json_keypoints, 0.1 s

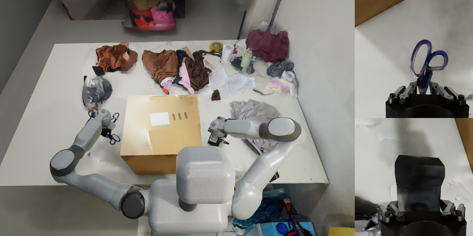R 477 -233 121, 32 -17 -93, 44 90 -2, 81. L 480 521 111, 6 16 -99, -91 41 1, 27. Camera -101 27 1352, 50 1 -87, -1 -100 -2
{"right": {"points": [439.0, -212.5, 232.7, 455.1, -278.6, 121.7, 499.5, -187.9, 120.1]}, "left": {"points": [472.9, 502.1, 229.2, 458.3, 531.0, 111.3, 501.2, 511.5, 110.6]}}

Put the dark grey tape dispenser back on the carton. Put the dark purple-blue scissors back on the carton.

{"right": {"points": [436.4, -205.3, 298.1, 465.5, -250.9, 187.0, 489.7, -196.8, 186.9]}, "left": {"points": [475.8, 514.3, 295.6, 476.1, 537.4, 177.5, 493.7, 528.0, 177.4]}}
